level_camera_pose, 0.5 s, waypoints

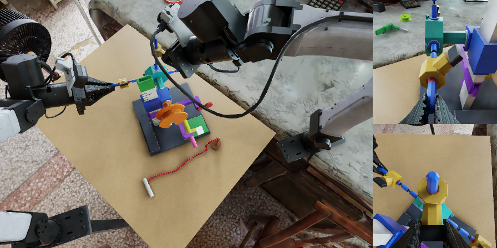R -51 448 348, -67 65 36, 55 12 83, 21. L -216 534 318, 90 28 33, 34 0 -94, 8. Camera 709, -2 93 37, 100 2 0
R487612337433565536555512583021 L446634330590528533534500406008

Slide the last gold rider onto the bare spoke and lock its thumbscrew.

R486608338421539547555512582018 L446634330590528533534500406005
